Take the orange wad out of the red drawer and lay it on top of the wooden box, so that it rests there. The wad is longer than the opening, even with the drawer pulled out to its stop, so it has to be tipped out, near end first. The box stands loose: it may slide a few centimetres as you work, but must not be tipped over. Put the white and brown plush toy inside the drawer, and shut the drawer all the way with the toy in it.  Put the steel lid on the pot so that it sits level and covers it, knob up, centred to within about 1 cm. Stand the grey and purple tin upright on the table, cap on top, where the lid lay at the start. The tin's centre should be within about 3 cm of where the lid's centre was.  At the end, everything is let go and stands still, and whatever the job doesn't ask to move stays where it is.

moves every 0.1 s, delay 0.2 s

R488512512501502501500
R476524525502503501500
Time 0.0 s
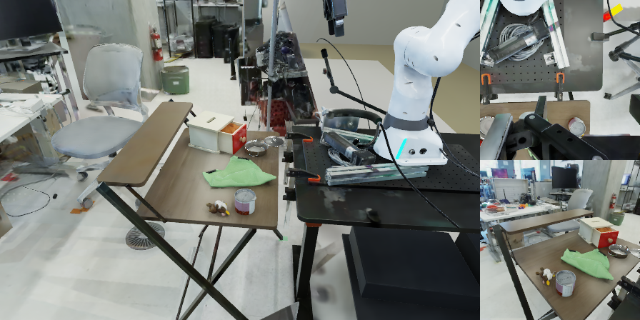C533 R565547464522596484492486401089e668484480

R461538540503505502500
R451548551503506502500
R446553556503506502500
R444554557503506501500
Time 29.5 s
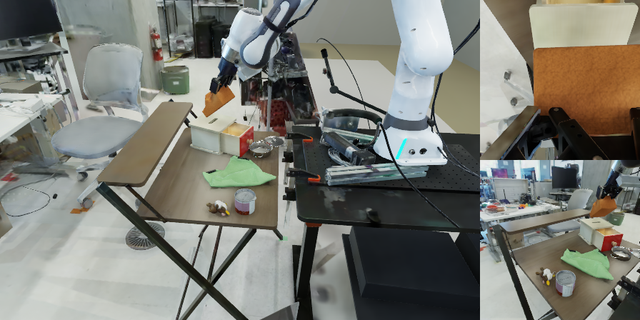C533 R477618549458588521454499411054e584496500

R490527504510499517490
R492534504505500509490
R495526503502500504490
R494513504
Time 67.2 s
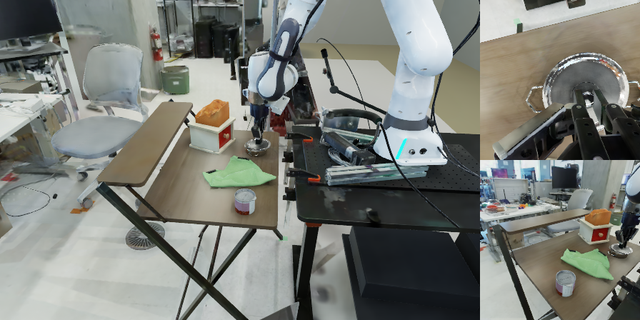C533 R521661532501600499469499405017e578502502

R494506503
R495506503
R496506502
R497505502
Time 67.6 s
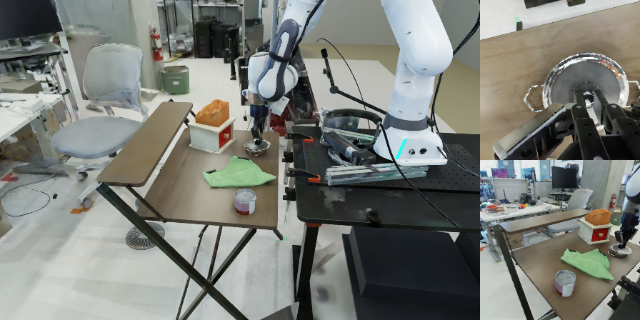C533 R520661532500600500470500405017e577503502

R498503501
hold
hold
hold
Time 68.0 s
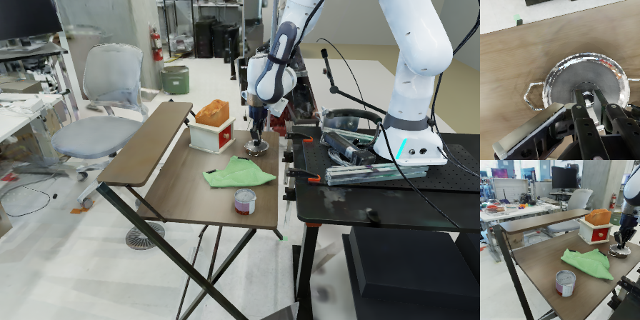C533 R519663532499600500470500405017e576504503

hold
hold
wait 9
R501500499500500500520
R501500499500500500520
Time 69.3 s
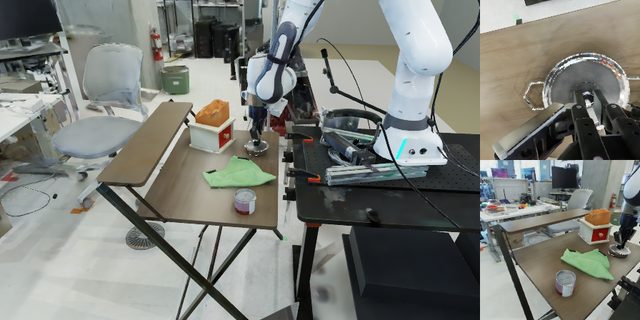C533 R519663532499600500470499405017e576504503

R501500499500500500520
R500499500500500500512
hold
hold
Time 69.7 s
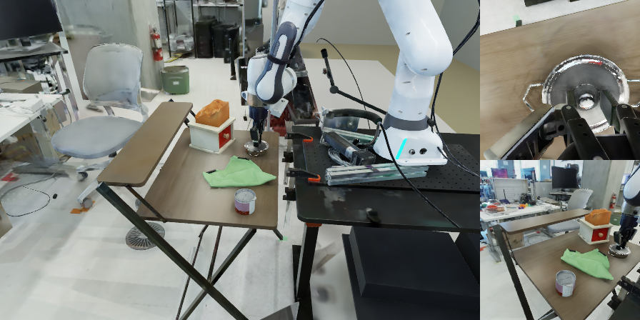C533 R520663532499600499470499405035e576504503

hold
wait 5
R499482497500500500540
R498465494500500500540
R495462469500499500540
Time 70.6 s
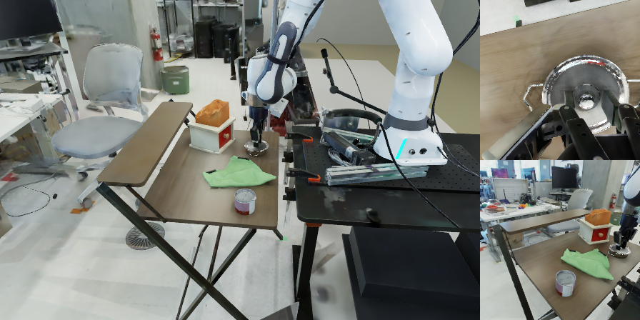C533 R519663532499600499470499405038e576504502

R496464444500499499540
R498474423500499498531
R500483412501499497522
R501490412501499497514
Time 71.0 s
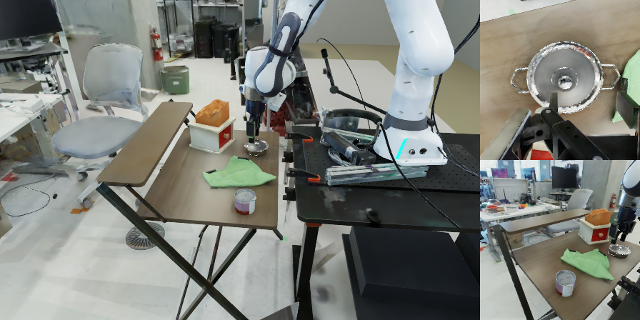C533 R515655525497600499471498404071e580499498

R501493417502499497505
R500493422502499497500
R498493425502499497500
R497493425502499497500
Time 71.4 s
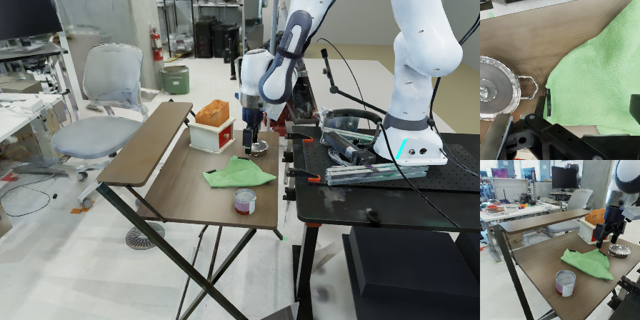C533 R512652500497600498473497404089e581496487

R495493425502499498500
R493493424503499498500
R491494423503499498500
R490495423503499497500
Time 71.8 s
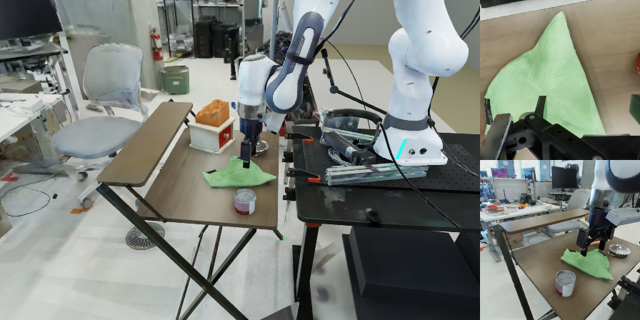C533 R510650475497600498474497403089e582495477

R488497424503499497500
R491501449503499497500
R493505474503500498500
R496508496504500498500
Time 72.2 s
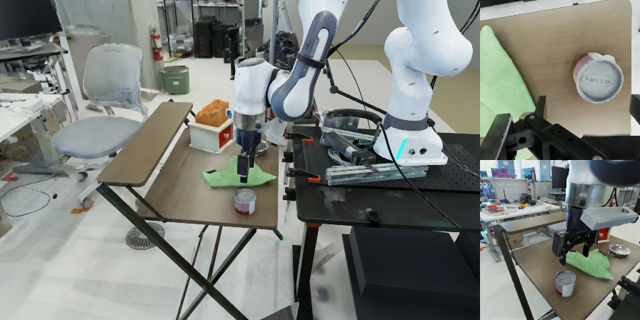C533 R507646447497600497477496403089e584496467

R498508506504501498500
R499507507504501498500
R499506506503501498500
R499505505503500498500
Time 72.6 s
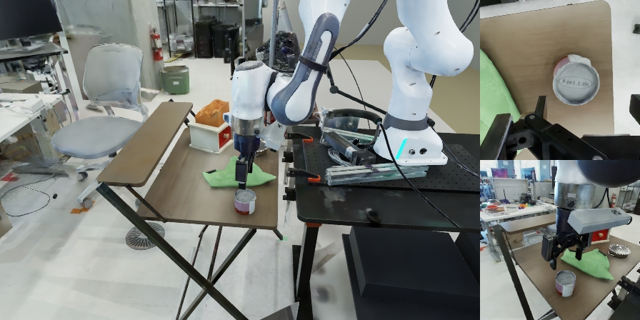C533 R506646442497600497477496403089e583497464

R499503503
R499502501
hold
hold
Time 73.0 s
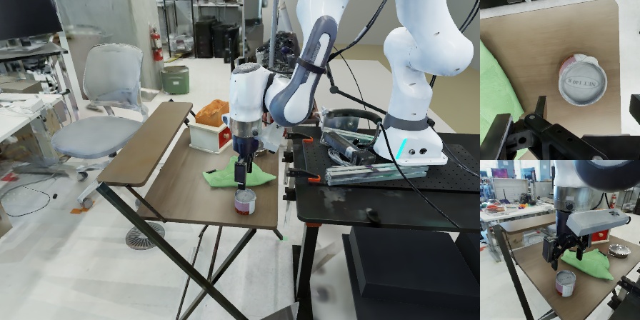C533 R506648443499600500477500403089e582498464

hold
R501499499
R501499499
hold
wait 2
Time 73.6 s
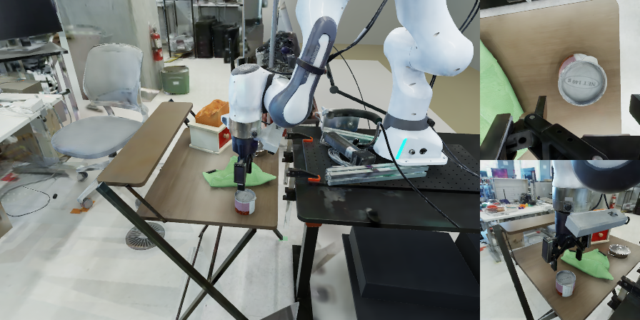C533 R505648443499600500477500403089e582498463

hold
R501512500
R501526500
R501537499
R498545498
R495548497
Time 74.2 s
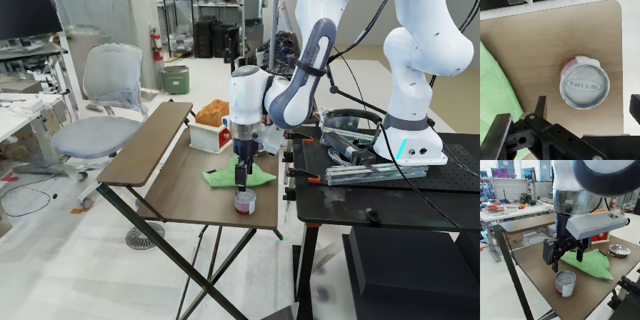C533 R507650444500600501477501403089e581500463

R494548495498501502500
R493535494497501502500
R493522493497501502500
R492511493497501503500
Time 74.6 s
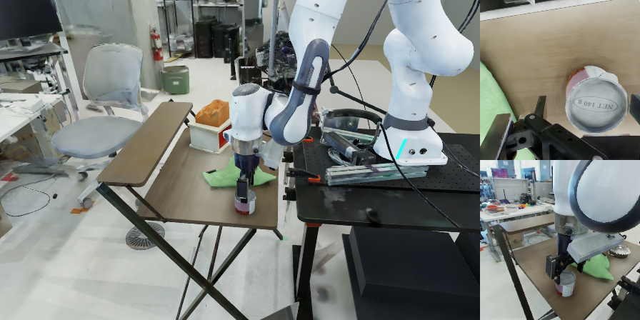C533 R508662445501600503478503403089e575506460

R493504493497502503500
R494501494496502503500
R495501494497501502500
R497502496497501501500
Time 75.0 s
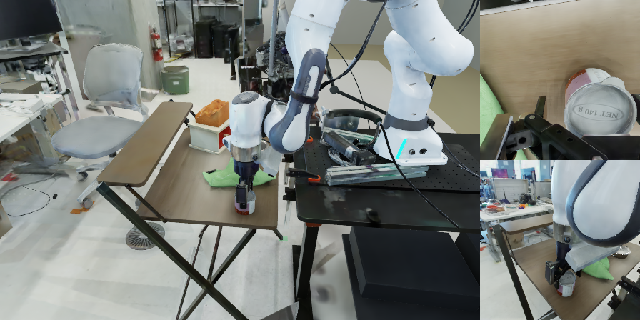C533 R507666444501600503478503403088e573510459

R499502498
R499502499
hold
hold
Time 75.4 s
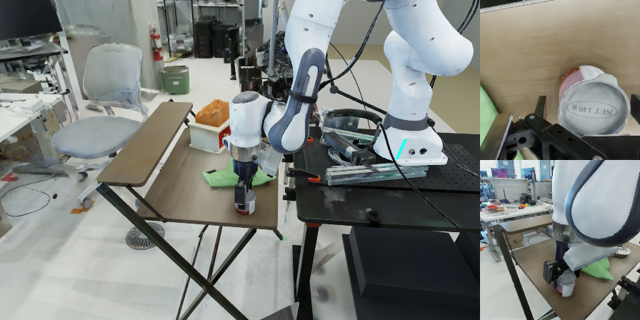C533 R506666443499600500476500403088e572510460

hold
hold
hold
hold
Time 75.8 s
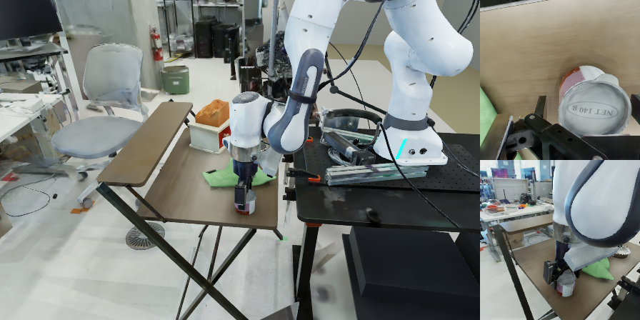C533 R506667443499600500476500403088e572510460

hold
hold
R501500500500500500460
R501500500500500500460
R501500500500500500460
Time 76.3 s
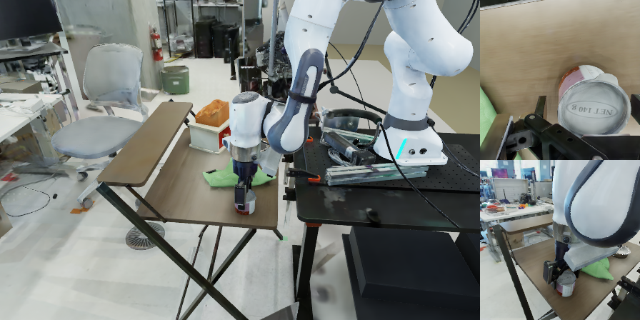C533 R506667443499600500477500403087e572510460

R501500500500500500460
R501500500500500500460
R501500500500500500460
R501500500500500500460
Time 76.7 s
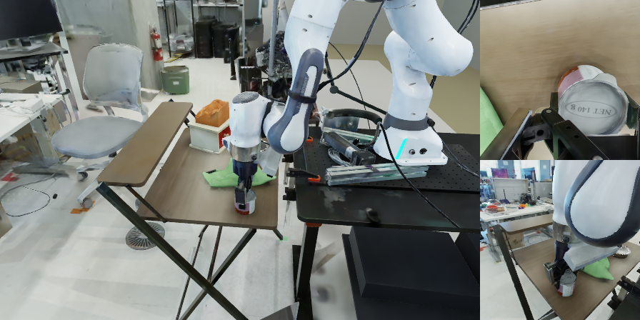C533 R506666443499600500477500403065e572510460

R501500500500500500460
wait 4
R502484503
R503467506
R509457527500497500490
R516450549500494500490
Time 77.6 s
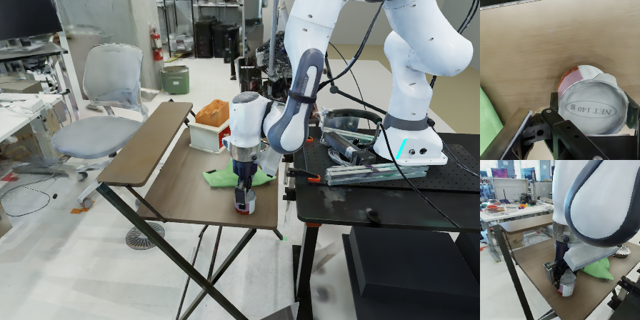C533 R506666443499600500477500403065e572510460

R525452571501491499490
R531456583501490498490
R534460586501489498490
R534463583501488498490
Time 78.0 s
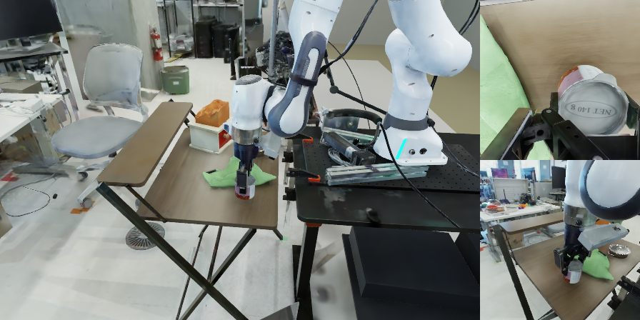C533 R506657454497600499482498402065e577502467

R534465580502488498490
R534465577502487499490
R534466576501487498490
R533466576501487498490
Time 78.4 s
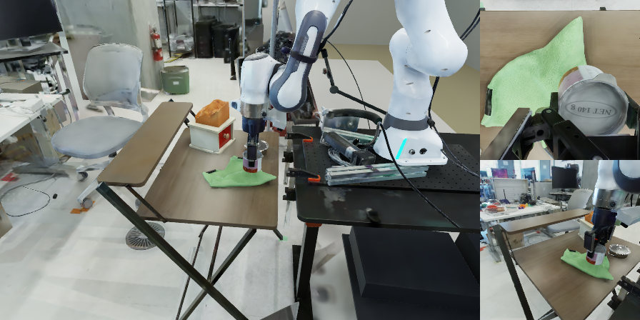C533 R513649480498600499492498400065e584494480

R532466577501488498490
R532466578501488499490
R532466577501487499490
R532467576501487498490
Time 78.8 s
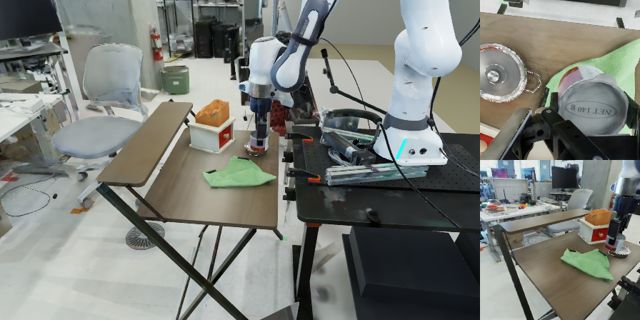C533 R520642503498600498503499400065e592488489

R531470576501487498490
R531473575501486498490
R529482576501485498490
R528490577501484498490
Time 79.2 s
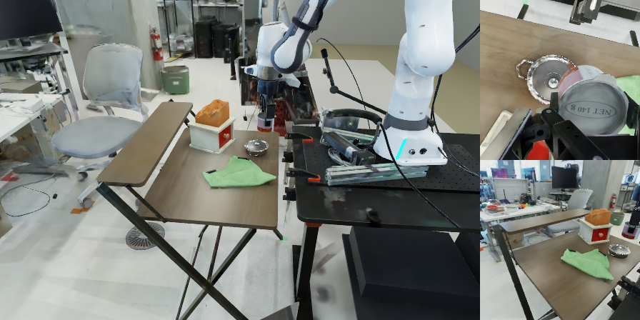C533 R527634526497600499515499401065e600485495

R523514568501488498490
R518536559500493498490
R509561537500497498490
R500579522
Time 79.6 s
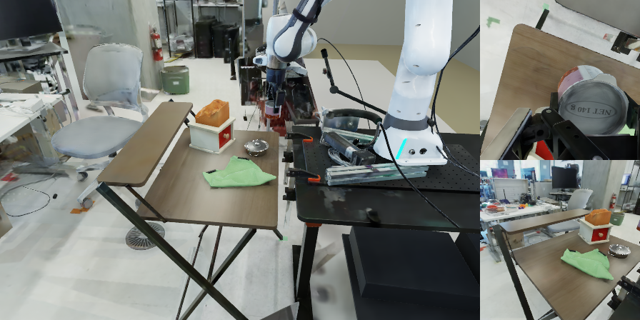C533 R536633548497600499528500404065e602485501

R494582510
R491578504
R490560505
R491544507
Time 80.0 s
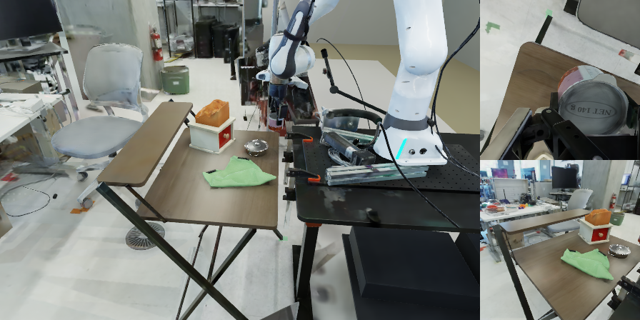C533 R540652554499600499530499404065e591494509

R491524509
R491510508
R492501507
R493498505
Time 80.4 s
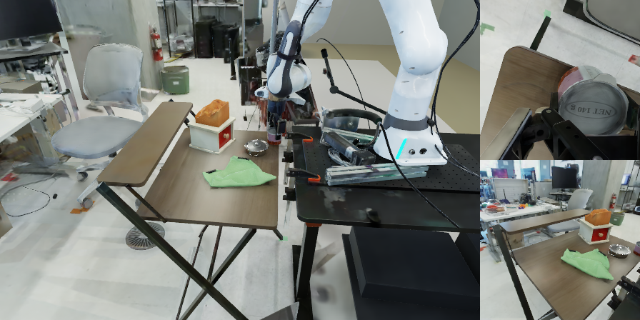C533 R539666554500600499530499405065e582504515

R494498504
R495498504
R496499504
R498499503
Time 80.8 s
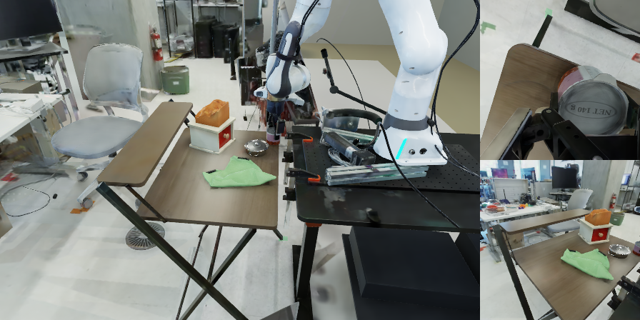C533 R538666555500600499530500405065e582505516

hold
hold
hold
hold
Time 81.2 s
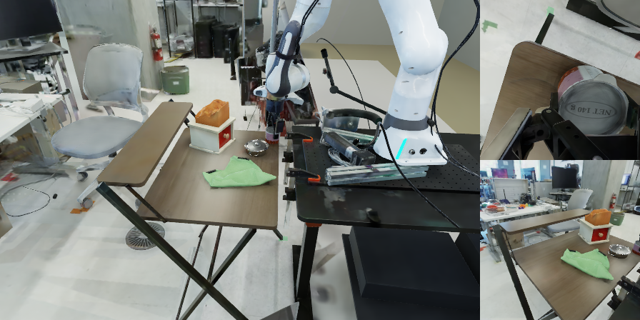C533 R538666556499600500530500404065e582505516

R500501499500500499523
R500501500500500499523
R500500500500500499523
R500500500500500499517
R500500499500500499508
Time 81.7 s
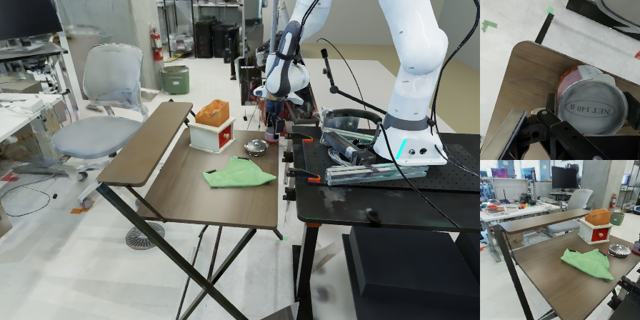C533 R537666555499600500530500405072e582505516

hold
hold
hold
R502500501
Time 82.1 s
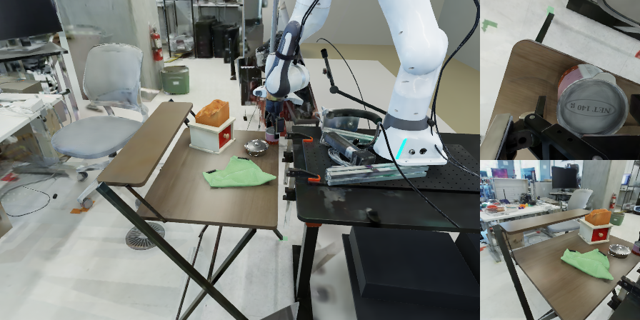C533 R537666555499600500530500405088e582505516

R502500501
hold
hold
R500484500
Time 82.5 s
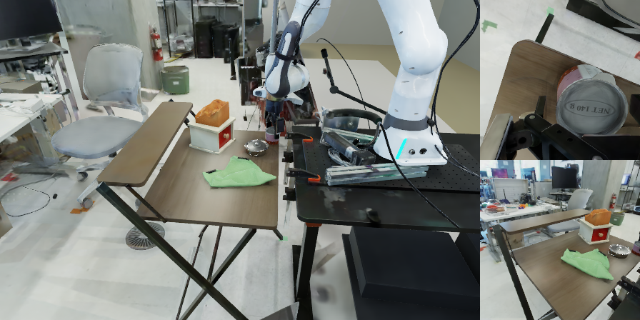C533 R537666555499600500530500405088e581505516

R500469499
R500447499
R500428497
R499417490
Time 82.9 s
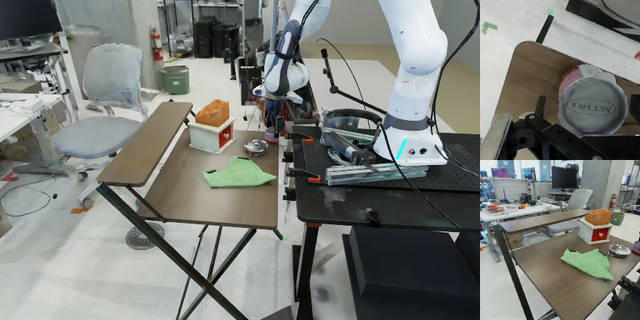C533 R537664556500600500529500404088e583503514

R499413482
R497416473
R495420468
R500444474
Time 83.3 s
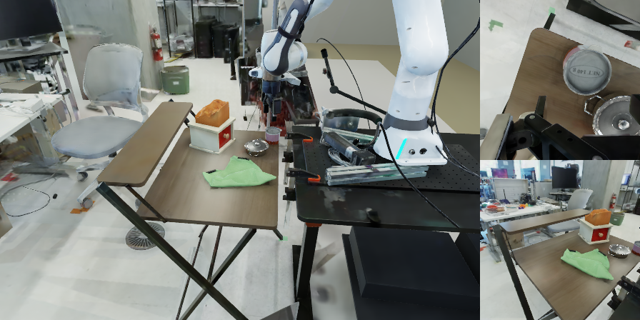C533 R533643556500600499529499404088e592493507

R505467483
R511487492
R513498497
R512501499
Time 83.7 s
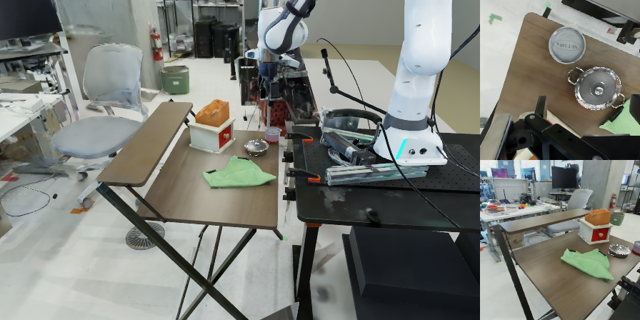C533 R529627549499600499529499404088e602485500

R509500499
R506498499
R503497499
R501496500
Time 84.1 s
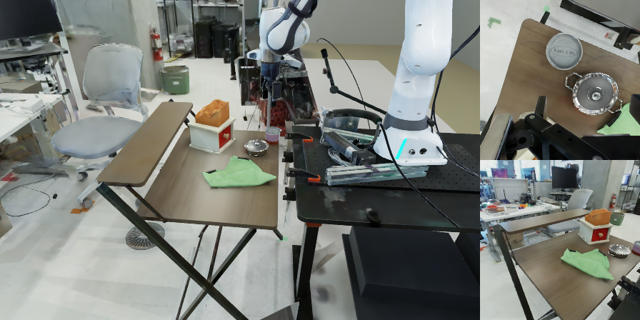C533 R531627549500600499529499404088e603484500

R500497500
hold
hold
R499501502
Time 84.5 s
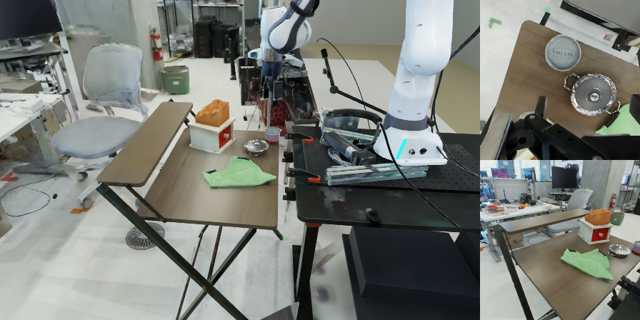C533 R532626548500600499530499405088e604484499

R499502502
R499502501
R499502501
R499502500
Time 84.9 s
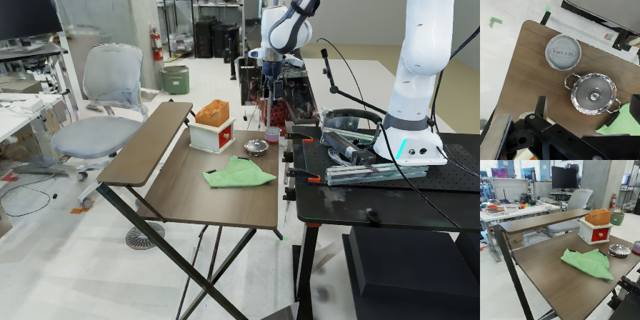C533 R532626548500600500530500404088e605484499

hold
hold
hold
hold
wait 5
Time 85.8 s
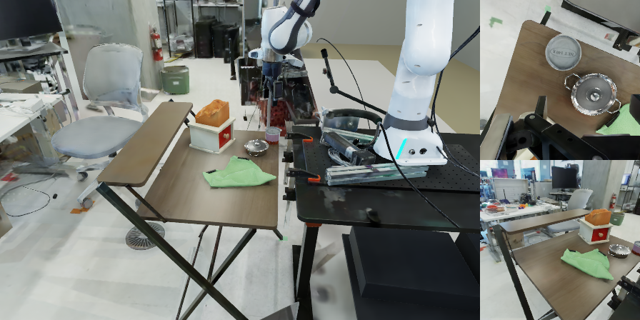C533 R532626548500600500530500405088e605484499

hold
hold
hold
hold
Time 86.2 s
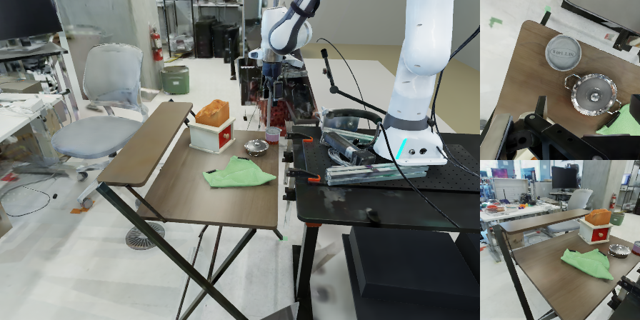C533 R532626548500600500530500405088e604484499

hold
hold
hold
hold
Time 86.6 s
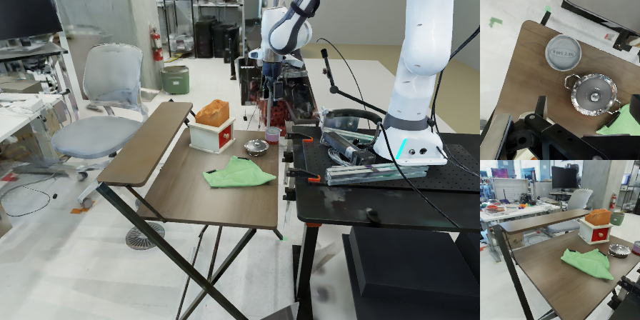C533 R532626548500600500530500405088e604484499

hold
hold
hold
hold
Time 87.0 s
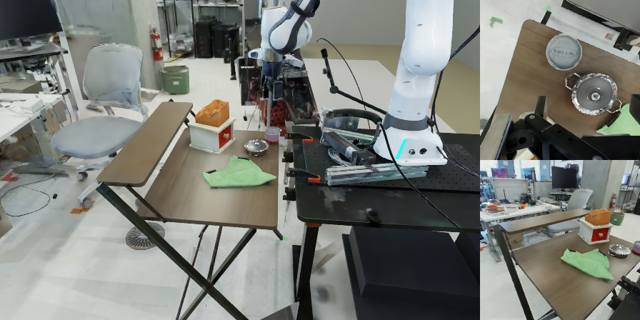C533 R532626548499600500530500405088e604484499

done
